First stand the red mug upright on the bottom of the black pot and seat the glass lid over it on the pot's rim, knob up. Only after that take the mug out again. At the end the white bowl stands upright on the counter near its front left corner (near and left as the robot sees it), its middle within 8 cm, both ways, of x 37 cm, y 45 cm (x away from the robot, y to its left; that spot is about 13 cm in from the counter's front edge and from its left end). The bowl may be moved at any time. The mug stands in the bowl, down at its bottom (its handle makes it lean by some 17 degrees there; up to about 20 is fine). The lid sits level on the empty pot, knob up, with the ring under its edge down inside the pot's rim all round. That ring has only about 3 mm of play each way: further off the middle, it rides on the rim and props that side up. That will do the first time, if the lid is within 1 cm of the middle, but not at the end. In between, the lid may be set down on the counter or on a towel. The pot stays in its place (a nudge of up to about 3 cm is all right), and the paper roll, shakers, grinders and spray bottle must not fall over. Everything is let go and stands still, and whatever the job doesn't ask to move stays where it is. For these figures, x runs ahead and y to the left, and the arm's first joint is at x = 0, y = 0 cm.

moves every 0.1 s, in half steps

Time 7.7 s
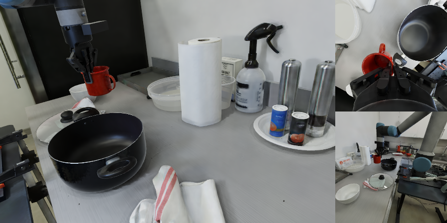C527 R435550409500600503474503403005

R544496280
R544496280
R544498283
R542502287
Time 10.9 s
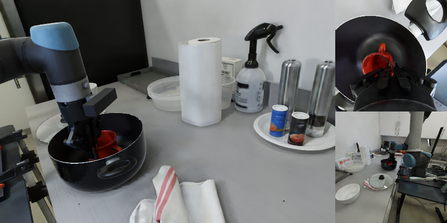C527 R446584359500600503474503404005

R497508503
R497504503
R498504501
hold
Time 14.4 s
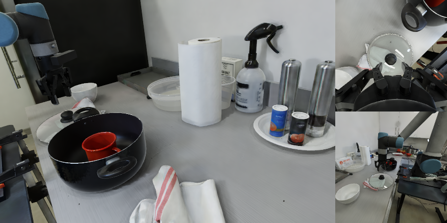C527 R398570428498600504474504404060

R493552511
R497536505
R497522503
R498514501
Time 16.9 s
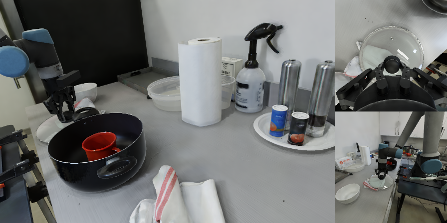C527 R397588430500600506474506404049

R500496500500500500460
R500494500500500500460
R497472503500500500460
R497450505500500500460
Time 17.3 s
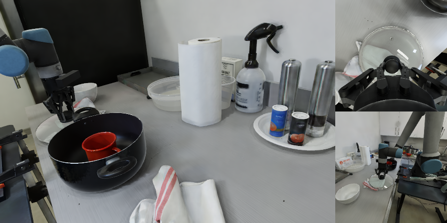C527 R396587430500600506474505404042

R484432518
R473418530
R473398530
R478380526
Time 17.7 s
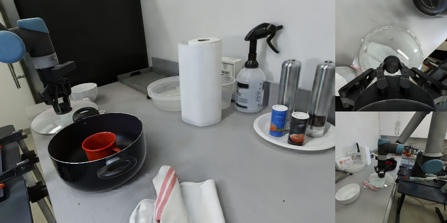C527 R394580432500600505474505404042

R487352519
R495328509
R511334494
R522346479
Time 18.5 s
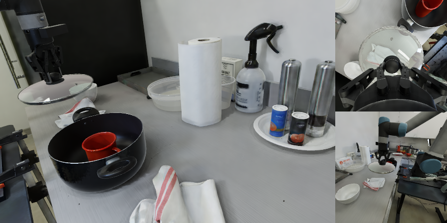C527 R398549427500600505474505404042

R629482355496500498490
R636492344
R638496337
R640498333496500498490
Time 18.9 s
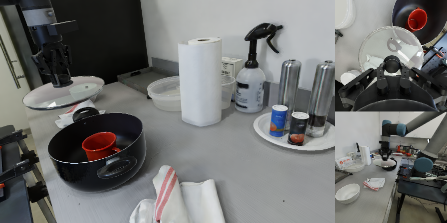C527 R413547410500600504474504403042

R640498333
R641500332494500499490
R641504332
R641508332
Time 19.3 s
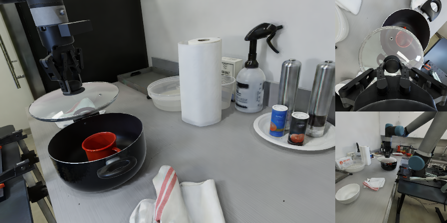C527 R432548388500600502474502403042

R625522353496502501490
R608536373
R577548411
R551554440
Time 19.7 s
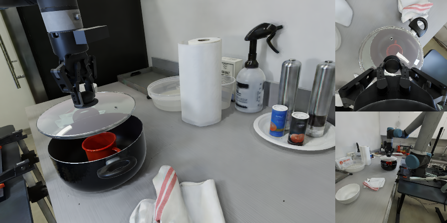C527 R445552373499600501474500403042

R532548466
R518542480
R510528490
R505518493
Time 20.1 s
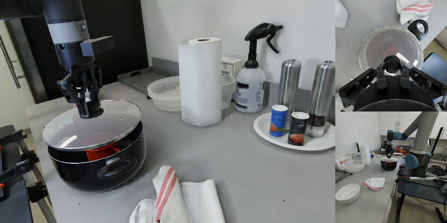C527 R447557370499600500474500404042

R505510496
R503506497
R503502497
hold
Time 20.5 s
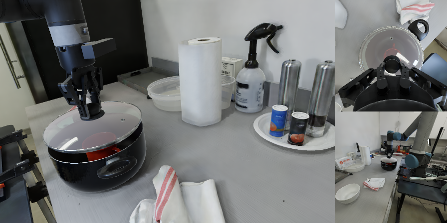C527 R448558370499600500474500404042

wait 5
R499512498
R500524497499500498490
R497530497
R499532498
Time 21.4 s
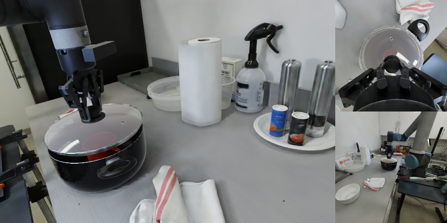C527 R448560369500600500473500404042

R499530498
R499528498
R499526498
R500524500
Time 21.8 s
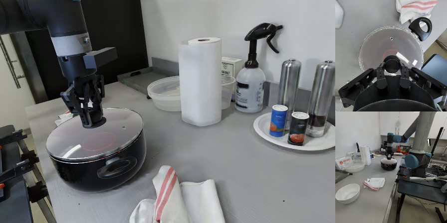C527 R448563369500600500473500404042

R498518501
R498514501
R498508501
R498504501
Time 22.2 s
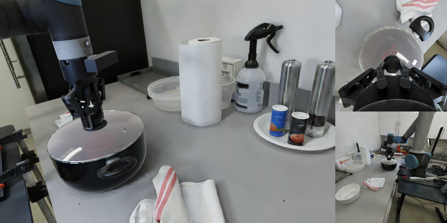C527 R448565369500600500473500404042

hold
hold
hold
R498502501500500500518
R500502500500500500518
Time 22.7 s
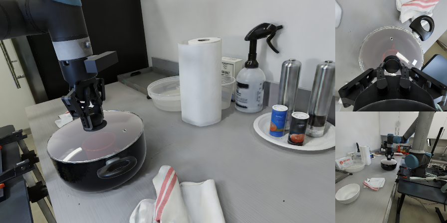C527 R448565369500600500473500404042

R500502500500500500518
R500502500500500500518
R500476500500500500517
R498450501
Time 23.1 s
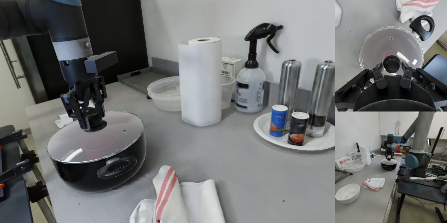C527 R448565369500600500473500404060

R498424507
R496408514
R488420536497498500500
R480438555
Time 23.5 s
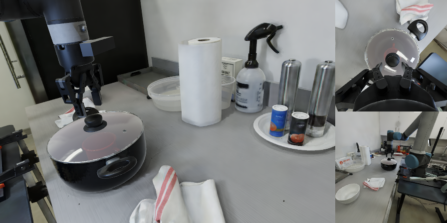C527 R447556371500600499473499404060

R465462596
R453482632496498501500
R440494663493498501495
R432502682493496501495
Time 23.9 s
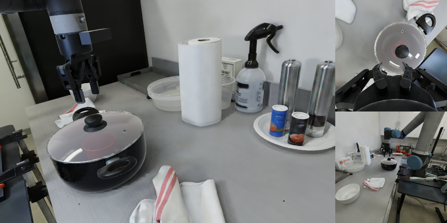C527 R442553385500600498474498403060

R427506695491496502493
R425508699491496502490
R423510703491496502494
R422510704491496502495
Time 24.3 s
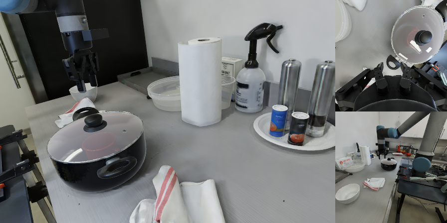C527 R433554409499600494476494403053

R422512704491496502495
R422512704493496501500
R422512704493496501500
R422512704493496501500
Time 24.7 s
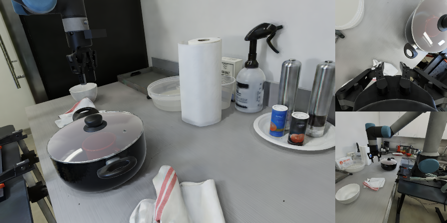C527 R424556433498600491478491403049

R422512704491496502495
R420512705491496502500
R420512705493498504494
R420512705493498504490
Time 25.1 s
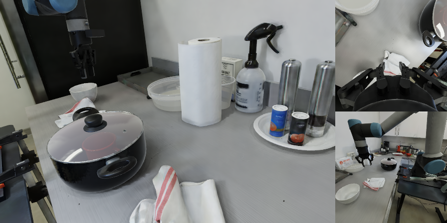C527 R415557458498599487479487403045

R420512705493498504495
R420512705491496502500
R420512705491496502495
R420514705491496502500
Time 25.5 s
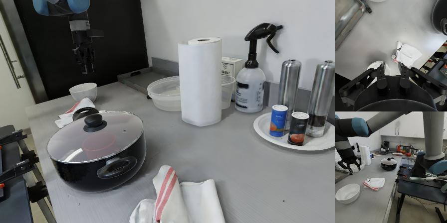C527 R406559482497599484480484403041

R421522703491496502500
R422530698491496502500
R431546665493496504500
R440562635494498502500
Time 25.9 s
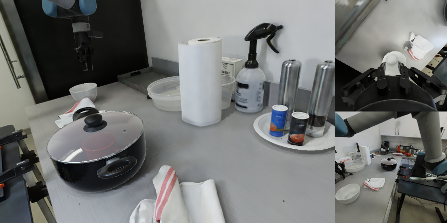C527 R397562506497598481482480404039

R456568588
R469570551
R482558525
R489548509
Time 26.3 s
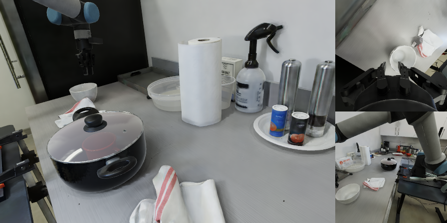C527 R393570514496598479483479404039

R495532504
R497520500
R497512500
R499506498
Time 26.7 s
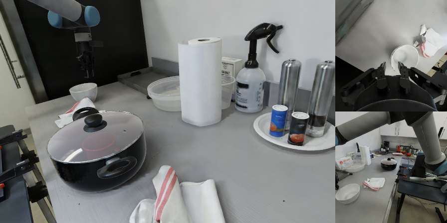C527 R393572514496598479482479404039

R499504498
R499504498
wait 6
R495520497
R492542494
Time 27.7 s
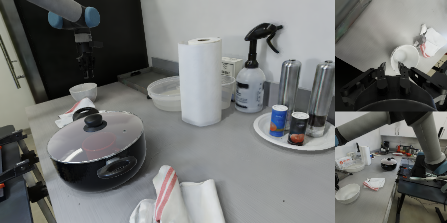C527 R392574514496598479483479404039

R490560490
R490572488
R491572486
R494568487
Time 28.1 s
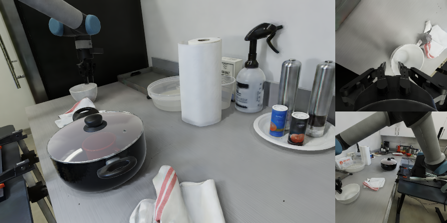C527 R391582512496598479483479404039

R495556488
R496546493
R498530494
R500518497
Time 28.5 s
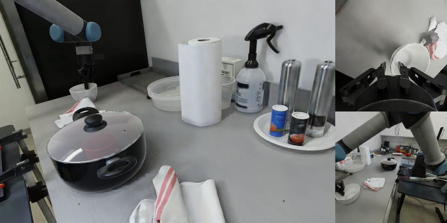C527 R391587511496598479483479404039

R500508500500500500461
R500502500500500500461
R501498502500500500461
R501496502
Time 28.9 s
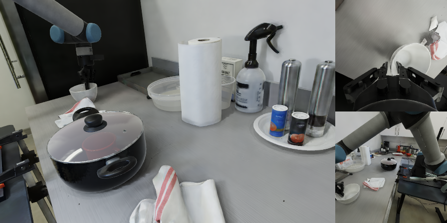C527 R391588511496598479483479404021

R501494502502500499473
R501494502502500499487
R503492503502500499494
R503490503502500499494
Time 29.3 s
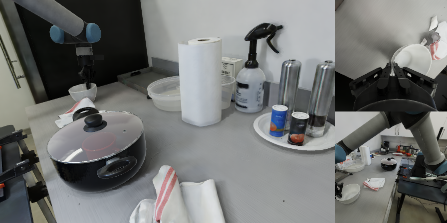C527 R391588511496598479483479404007

R501466502500500500494
R501442502
R493412501
R484390500
R457398494
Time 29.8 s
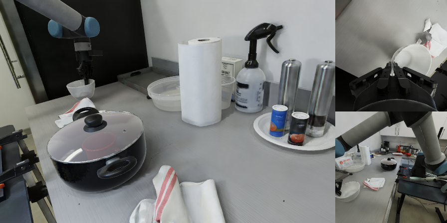C527 R390581510496597478483478404007

R430414487
R388438478
R354462467
R337480463
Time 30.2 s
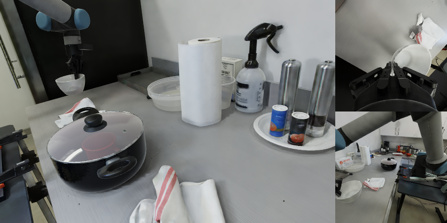C527 R378574508496598478483478404007

R330494461
R357518468
R382540473
R419550484
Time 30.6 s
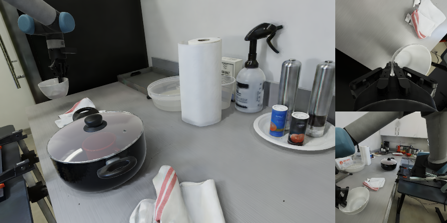C527 R360577503496598478483478404007

R448556491
R471548496
R486540499
R493526501
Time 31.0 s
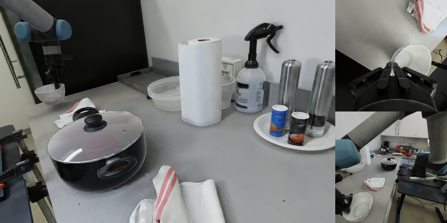C527 R356582502496598479483478404007

R496516501
R498508501
hold
hold
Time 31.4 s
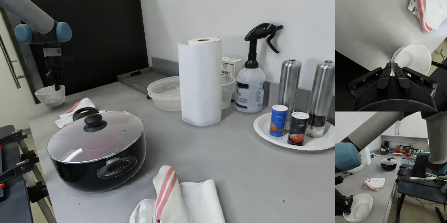C527 R355584502496598479483479404007

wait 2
R498508501
R498518501
R500522500
R500522500
R500516500
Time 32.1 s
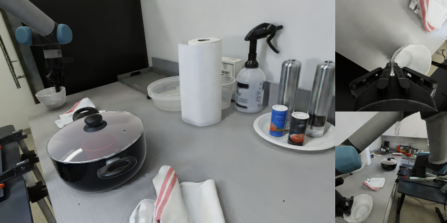C527 R355587502496598479483479404007

R500512500
R500506500
hold
hold
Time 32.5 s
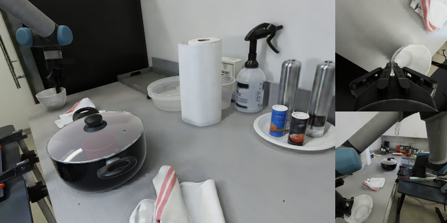C527 R355588502496598479483479404007

R500500500500500500514
R500500500500500500510
R500500500500500500527
R500498500500500500527
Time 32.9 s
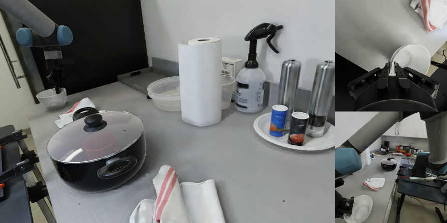C527 R355588502496598479483479404015

R501476504500500500521
R502452509500500500517
R507410512500500500507
R513372515
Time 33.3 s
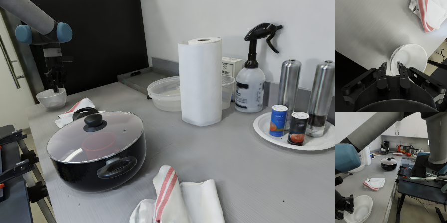C527 R355585503496598479483478404034

R527364496
R542366476504500499500
R566390433506502498500
R585412399509502498500
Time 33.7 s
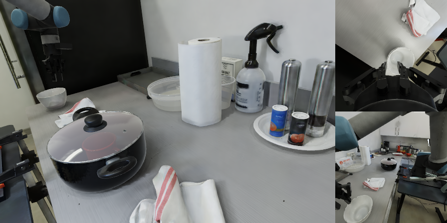C527 R359569500496598479483479404034

R603434364509504498505
R613450342509504498505
R619460327509504498507
R623464319509504498507
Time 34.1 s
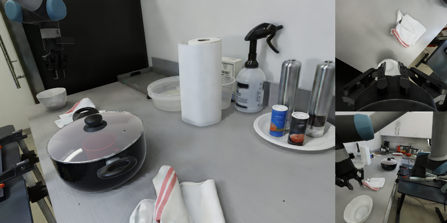C527 R372562483496598483481482403039

R623468316509504498506
R625468315507504496505
R623470313507504496505
R623470313507502496505
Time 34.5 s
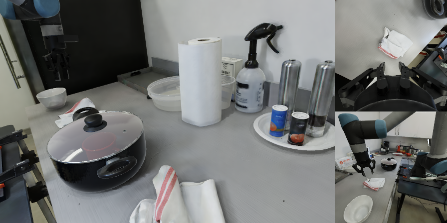C527 R387559461497599486480485403044

R623470313510502497505
R623470313510502497500
R623472313510504497505
R622472312507504496500
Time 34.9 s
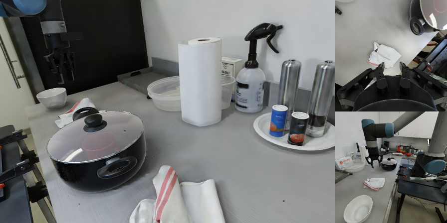C527 R402556438497599490479489403048

R622472312507504496500
R622472312507504496500
R622472312507504496505
R624472310509504498500
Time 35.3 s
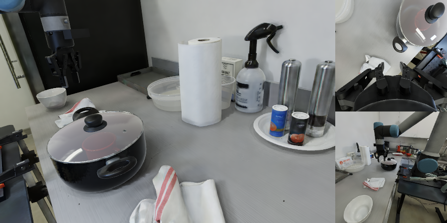C527 R417553416498600493477493403050

R622472312509504498506
R622472312509504498506
R621472310507504496505
R621472310507504496500
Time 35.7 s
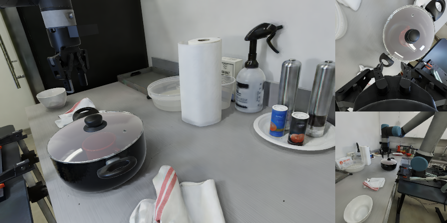C527 R432550394499600496475496403056

R613480322507504496505
R606488333507504496500
R582506373506502498500
R560524406
